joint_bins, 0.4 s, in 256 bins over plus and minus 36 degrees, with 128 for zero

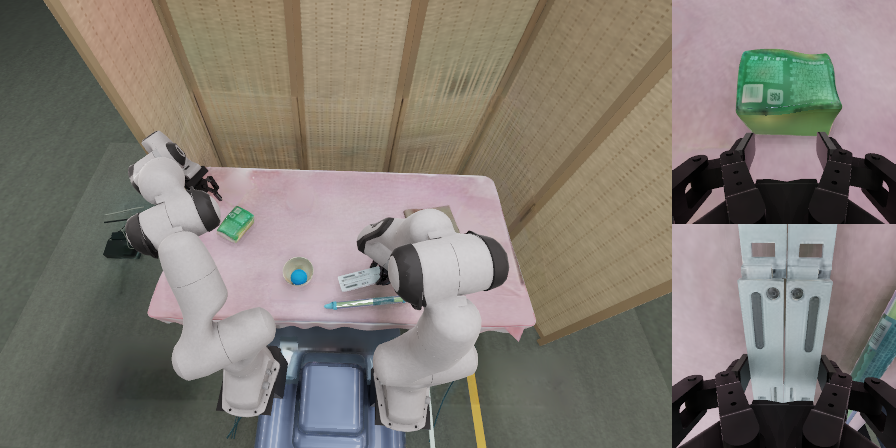R joints 11 6 1 -158 44 155 -5, 347 -155 50, -9 28 -96, -94 -35 -1, 57. L joints 30 45 0 -79 -17 96 106, 565 505 117, -22 -47 -85, -91 42 0, 55. Camera -171 -36 1248, 52 4 -85, 8 -100 1

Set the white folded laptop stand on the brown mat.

128 120 126 126 119 123 136 51 128 128 128 128 128 128 128 165
